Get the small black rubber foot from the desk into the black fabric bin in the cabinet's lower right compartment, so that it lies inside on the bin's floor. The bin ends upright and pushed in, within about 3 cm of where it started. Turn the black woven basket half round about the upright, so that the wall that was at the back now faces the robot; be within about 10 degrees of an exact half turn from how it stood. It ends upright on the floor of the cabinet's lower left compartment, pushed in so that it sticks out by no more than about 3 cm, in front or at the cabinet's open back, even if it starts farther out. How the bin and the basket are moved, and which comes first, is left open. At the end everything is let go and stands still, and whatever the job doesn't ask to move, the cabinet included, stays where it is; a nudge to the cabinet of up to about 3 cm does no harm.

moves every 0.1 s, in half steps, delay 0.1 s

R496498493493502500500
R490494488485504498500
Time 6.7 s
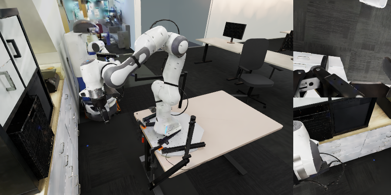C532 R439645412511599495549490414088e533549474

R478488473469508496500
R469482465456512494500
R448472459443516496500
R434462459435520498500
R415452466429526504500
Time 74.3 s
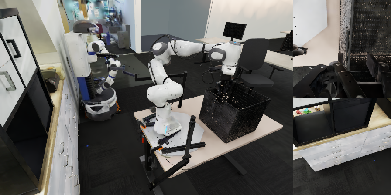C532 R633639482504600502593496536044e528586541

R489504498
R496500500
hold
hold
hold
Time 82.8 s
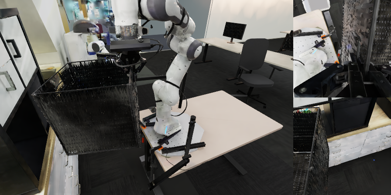C532 R480575398505600502400505495007e552552474

R381600570496488519493
R384606578496480519493
R386608582496476519493
R390608581496474519493
R408596572493478523493
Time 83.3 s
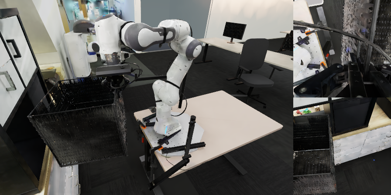C532 R461602408505600501401505485007e553552476

R424582562494484528493
R447568550493490533493
R461560543491494539493
R475552539492496543493
R481548538491498546493
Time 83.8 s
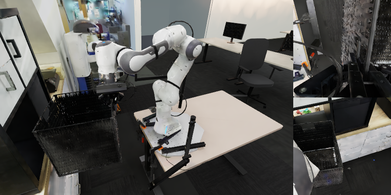C532 R451628417499600499403499476007e555553479

R483528532492500543493
R484508524493500538493
R481480515494500532493
R477458505495500527493
R473444498494500525493
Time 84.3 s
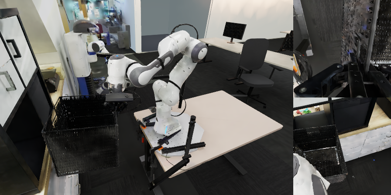C532 R452642422488599497403488477007e564557482

R470438493496500524493
R469436491496500524493
R469438491495500522493
R472444494496500519493
R482456497499500513493
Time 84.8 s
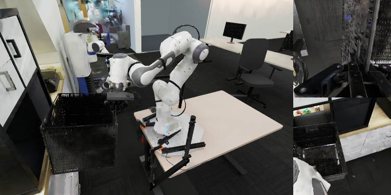C532 R451639422482598495405481476007e567559483

R488474500500502507493
R494492502
R496504500
R498510501
R498510501
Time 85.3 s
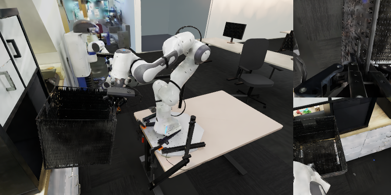C532 R449634422476597494406475476007e570561484

R497508499
R499504498
hold
R499496498
R499494498
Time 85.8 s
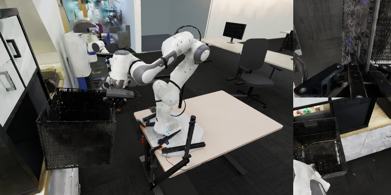C532 R449636422478597495405477477007e568560483

R499494498
hold
hold
hold
R504502502
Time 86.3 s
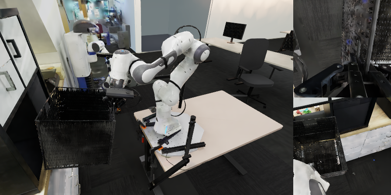C532 R448635421477597495406476477007e568559483

R504502502
R489502498
R476502492501500497493
R460502485502502496493
R446502478
R435502472
R430504468502502496493
R435504468
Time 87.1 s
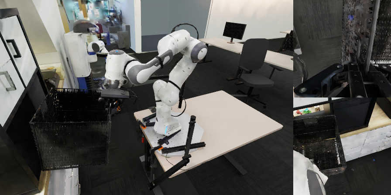C532 R443635420479598496405479478007e562556479

R440504469
R456502476
R472502482
R484500489
R491500494
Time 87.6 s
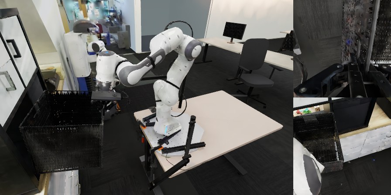C532 R435635416481598497404481478007e552552475

R495500496
R495502496
R495502496
R496502498
hold
R498504501
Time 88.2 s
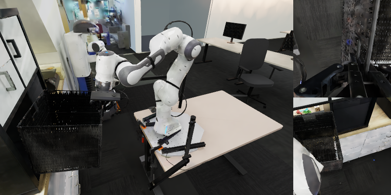C532 R434635416480598497405480478007e552552475

R501506487
R505508473
R506508461
R505508452
R493506462
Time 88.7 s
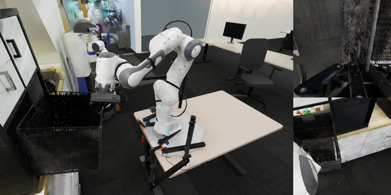C532 R435636412479598497405479478007e551552474

R481506474
R468508490499496498493
R460510500
R456506509501492497493
R455502514501490497493
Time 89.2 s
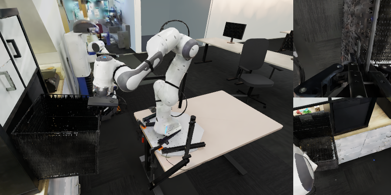C532 R432638409479598497405479478007e547551472

R454498524501488494493
R455498531501486494493
R455496533502486492493
R455496533502486492493
R448488523504486488493
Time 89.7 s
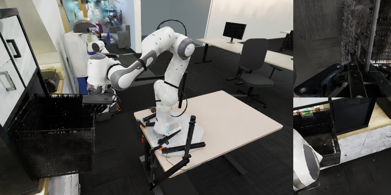C532 R423637413479598496406479474007e541550470

R440480514505488485493
R432474505507488481493
R423472499506490480493
R414472491507490477493
R405472484507492477493
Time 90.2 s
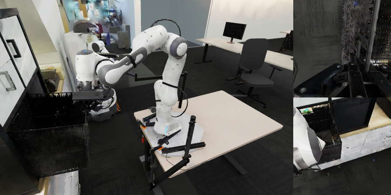C532 R413633414484599497407484468007e530549468

R392476471507494477493
R379478463505494478493
R371484456504496481493
R365488451504496481493
R371494449504498483493
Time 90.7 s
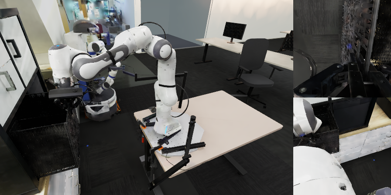C532 R393627409490600500406491466007e508553462

R377496448505498485493
R402502453503498486493
R422506462504498488493
R454508472505498490533
R478508483505498490533
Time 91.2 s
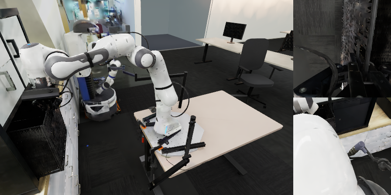C532 R374624402494600499406494465008e486563456

R496512490505498490531
R519532493506498484523
R529554494509498480514
R536570494509496477506
R532568494509496480500
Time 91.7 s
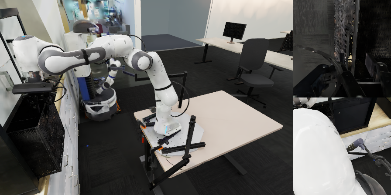C532 R369618401490600498406490466040e482567455

R525548494506498484500
R516522499504498491500
R511498502
R506486506
R505486504
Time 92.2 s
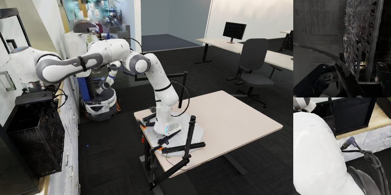C532 R372627400498600503406499465040e479569452

R507492503
R506498501
R507500500
R507502500
R507504500
